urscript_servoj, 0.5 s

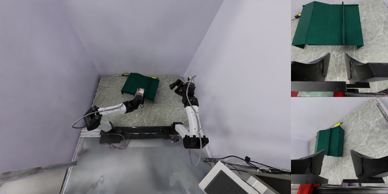R joints -3 54 61 -32 -7 33, 309 -278 313, 91 7 -42, -18 -82 -54, 87. L joints -57 82 51 0 -37 -19, 288 23 178, 87 -26 -42, -29 -96 -2, 48. Camera -173 5 965, 51 -3 -86, -2 -100 3
servoj([-0.0452, 0.9475, 1.0701, -0.5577, -0.1143, 0.5828]) # right
rq_move(0) # right
servoj([-1.0035, 1.4336, 0.8840, -0.0036, -0.6432, -0.3269]) # left
rq_move(112) # left

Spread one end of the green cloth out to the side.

servoj([-1.0219, 1.4975, 0.9362, 0.0592, -0.6655, -0.3080]) # left
